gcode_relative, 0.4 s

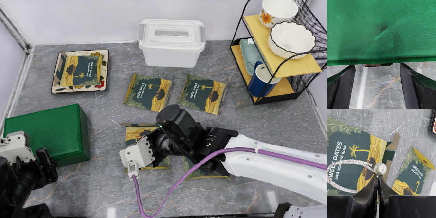R 228 45 121, 21 75 -63, 75 28 59, 3. L 164 346 76, 77 19 -62, 24 -97 0, 58. Camera -2 -8 707, 49 1 -87, 0 -100 -1

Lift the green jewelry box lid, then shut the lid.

T1 G91 G1 X-7.7 Y39.2 Z0.0 A2.1 B-6.6 C8.6 S0.0
T2 G91 G1 X0.0 Y0.0 Z0.0 A0.0 B0.0 C0.0 S56.5
